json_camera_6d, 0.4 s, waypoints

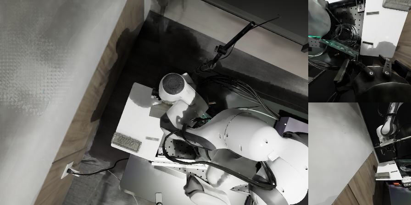R 61 -13 1402, 0 13 99, -97 -23 3, 80. Camera 1545, 0 -5 -100
{"arm": {"position": [0.061, -0.013, 1.402], "rotation": [-0.234, 0.964, -0.125, -0.972, -0.232, 0.031], "gripper": 0.080}}

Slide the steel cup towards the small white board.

{"arm": {"position": [0.131, -0.086, 1.432], "rotation": [-0.728, 0.684, -0.041, -0.685, -0.728, 0.028], "gripper": 0.080}}
